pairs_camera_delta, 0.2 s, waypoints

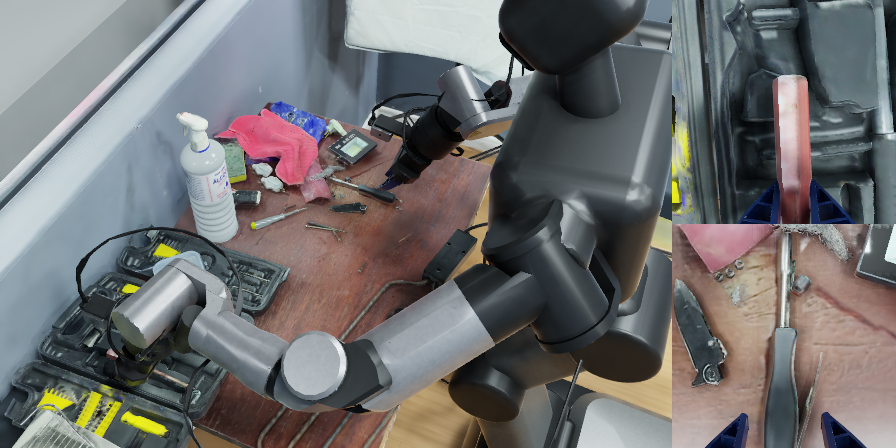R 108 -91 1465, -46 40 79, 40 -71 59, 37. L -325 235 1170, -34 47 81, 39 -72 58, 14. Camera 1131, 0 -63 -77

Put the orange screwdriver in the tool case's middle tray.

R: position x=+0 y=+0 z=+0 grip=+1 | L: position x=+1 y=+4 z=+6 rotation rx=+0.0 ry=+0.1 rz=+0.1 grip=-14
